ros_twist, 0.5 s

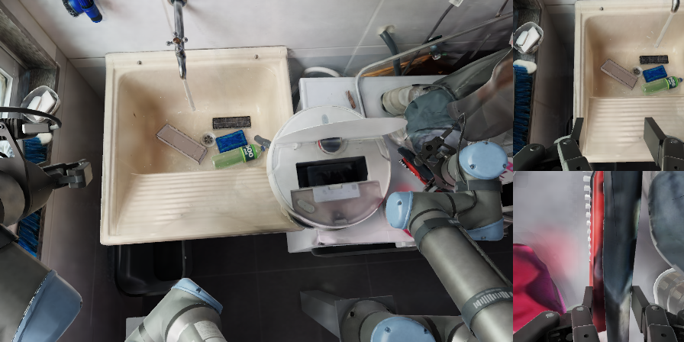R 381 -512 77, 9 -24 -97, 62 -75 24, 36. L 371 334 430, 49 0 -87, -1 -100 -1, 55. Camera 189 47 980, 27 -6 -96, -7 -100 4

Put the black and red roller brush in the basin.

right_twist: {linear: {x: -0.091, y: 0.065, z: 0.154}, angular: {x: 0.01, y: -0.12, z: -0.06}}
right_gripper: {position: 0.000}
left_twist: {linear: {x: 0.000, y: 0.000, z: 0.000}, angular: {x: 0.00, y: 0.00, z: 0.00}}
left_gripper: {position: 0.056}
